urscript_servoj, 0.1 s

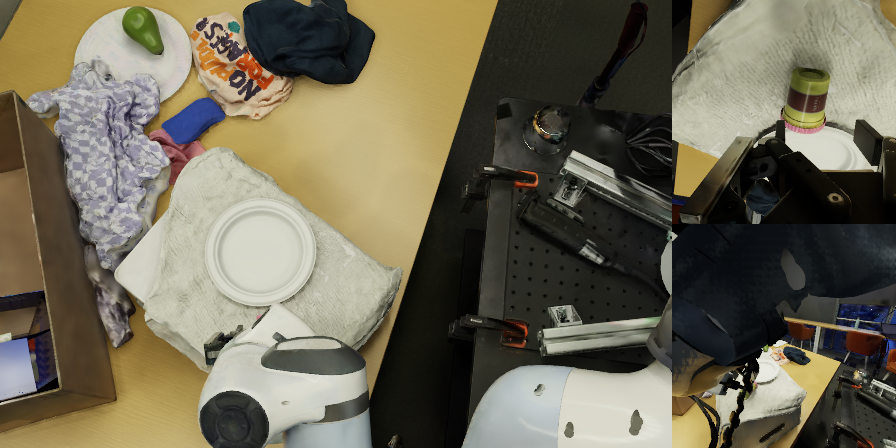R joints 67 60 -54 -86 25 121 88, 649 233 222, 10 -40 -91, 96 28 -2, 64. Camera 513 372 1274, 6 -29 -96, -98 -19 0
servoj([1.1725, 1.0508, -0.9462, -1.5023, 0.4322, 2.1108, 1.5386])
rq_move(71)

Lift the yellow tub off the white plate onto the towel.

servoj([1.0896, 0.8711, -0.8666, -1.6798, 0.5329, 2.2634, 1.2106])
